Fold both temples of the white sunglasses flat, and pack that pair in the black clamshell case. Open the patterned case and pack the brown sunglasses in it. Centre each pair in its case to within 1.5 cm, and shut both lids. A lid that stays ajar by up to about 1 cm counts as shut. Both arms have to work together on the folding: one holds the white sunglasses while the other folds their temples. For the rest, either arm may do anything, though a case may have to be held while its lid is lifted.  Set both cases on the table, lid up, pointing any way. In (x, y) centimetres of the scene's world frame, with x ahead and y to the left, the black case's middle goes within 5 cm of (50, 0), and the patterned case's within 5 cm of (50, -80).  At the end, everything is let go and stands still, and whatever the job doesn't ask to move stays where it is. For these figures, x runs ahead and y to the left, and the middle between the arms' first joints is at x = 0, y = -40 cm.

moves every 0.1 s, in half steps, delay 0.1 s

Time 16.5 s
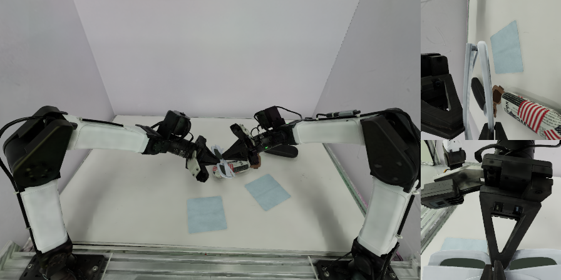C541 R512619366407528477477503597010 L505624365587549501452587487003

R587474517495502497540
R615472518493502494539
R632492525493506486534 L456532480476484529498
R634516525491508479517 L415564463453468558498
R629540536493512473500 L387574451441456575498
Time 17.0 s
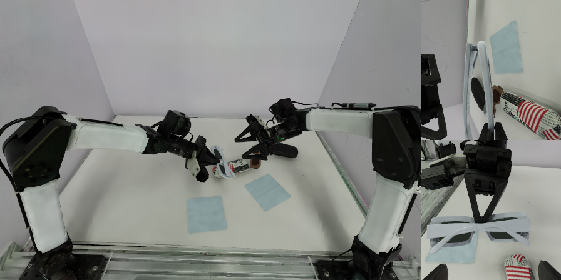C541 R531615376407534485485502599077 L503625364584554501447583480003

R625562550492516469500 L376576446437452582498
R625574558492520467500 L374576446437452582498
R626572563495522465500 L373578441436454584498
R628566565497522466500 L369576438436454584498
R627564567497522466500 L370572436436454584498
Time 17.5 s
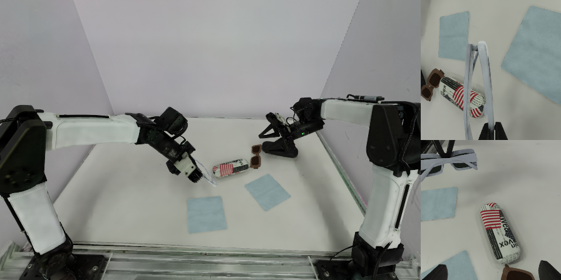C541 R555625391414551500502504600077 L486629357557582498432546443003

R625564568497522466500 L368574436436454584498
R625568566495524465500 L366580437434452586498
R626566565494524467500 L365586439431452587498
R626564565494524467500 L367582442432454585498
R619564565496524470500 L383578448438460577498
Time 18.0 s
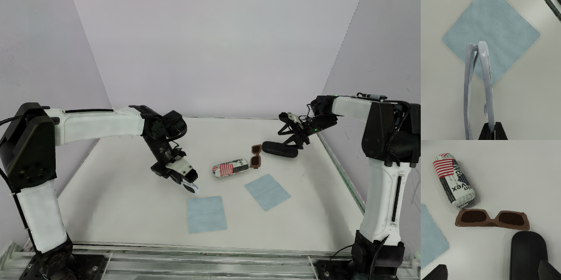C541 R578635408427566515520500598077 L471636352527595482442500418003

R613564565495524472500 L397574452447466567498
R577568543494518482500 L423570461462476550498
R548572529495512488500 L442568468472486536498
R520554503491506495500 L452560469478494527498
R510536492490504499500 L453560465479498525498
